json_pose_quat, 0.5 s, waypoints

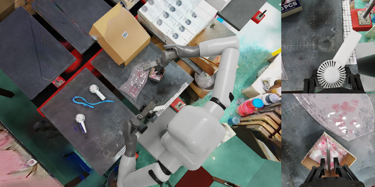R 392 -232 68, 10 22 -97, 89 -45 -1, 19. L 249 3 61, 0 -62 -78, -100 -1 1, 60. Camera 177 160 1357, 15 -15 -98, -74 -68 0
{"right": {"position": [0.392, -0.232, 0.068], "rotation": [0.066, -0.846, -0.519, -0.101], "gripper": 0.019}, "left": {"position": [0.249, 0.003, 0.061], "rotation": [0.234, 0.672, -0.664, 0.229], "gripper": 0.060}}

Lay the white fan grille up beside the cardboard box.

{"right": {"position": [0.392, -0.232, 0.118], "rotation": [0.064, -0.847, -0.518, -0.101], "gripper": 0.044}, "left": {"position": [0.251, 0.004, 0.103], "rotation": [0.231, 0.672, -0.665, 0.229], "gripper": 0.046}}
